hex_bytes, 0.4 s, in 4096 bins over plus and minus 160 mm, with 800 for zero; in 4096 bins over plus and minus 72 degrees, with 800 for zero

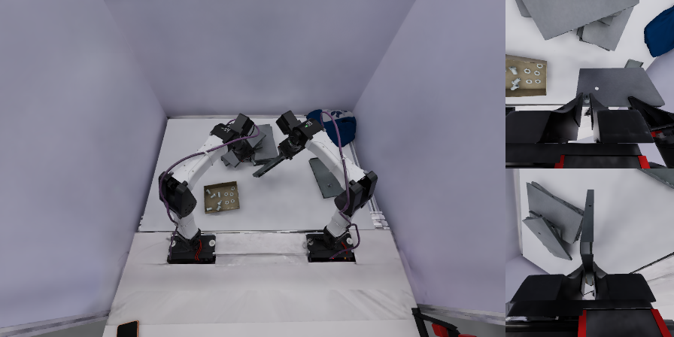R 133 737 496, 4 92 39, 57 30 -77, 12. L -10 752 486, 23 90 36, 81 -38 44, 15. Camera 969, 0 87 50, 100 0 0

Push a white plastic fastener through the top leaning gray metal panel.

800800800800800800FFF7FB8088027FD7F9803FFF
